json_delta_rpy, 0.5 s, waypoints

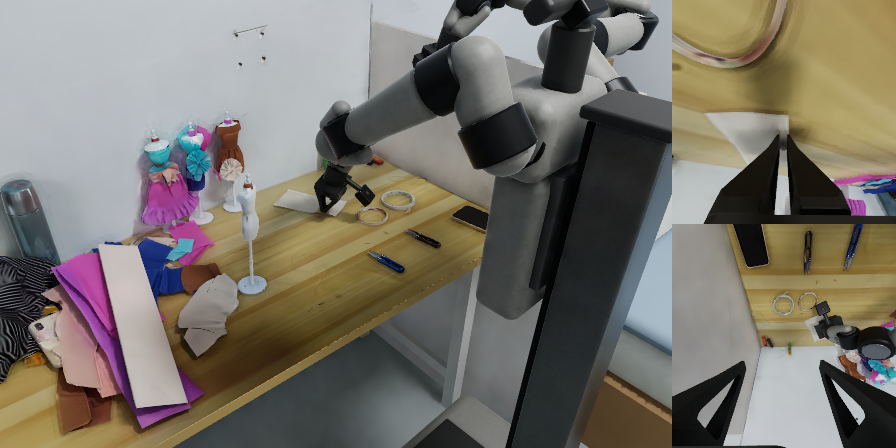R 369 -180 351, 30 -1 -95, 4 100 0, 89. L 543 9 23, 27 12 -96, -44 90 -1, 8. Camera -409 805 772, 63 -55 -54, -66 -75 0

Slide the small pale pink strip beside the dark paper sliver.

{"right": {"position": {"x": -0.2, "y": 1.4, "z": 1.8}}, "left": {"position": {"x": 2.9, "y": 2.6, "z": 3.5}, "rotation": {"roll": 1.0, "pitch": -0.6, "yaw": 0.5}, "grip": 0.00}}
